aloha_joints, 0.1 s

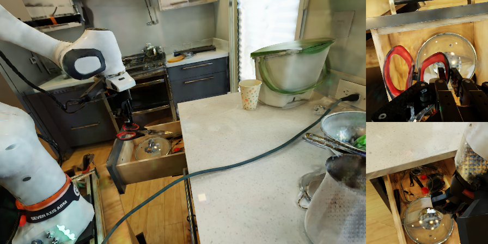R joints 12 -34 20 -165 24 134 42, 284 181 49, -1 12 -99, 51 86 10, 10. Camera 229 -506 373, 34 80 -49, 87 -46 -16
[0.205, -0.599, 0.345, -2.888, 0.419, 2.339, 0.729, 0.12]

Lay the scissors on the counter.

[0.177, -0.589, 0.294, -2.863, 0.374, 2.317, 0.693, 0.00]
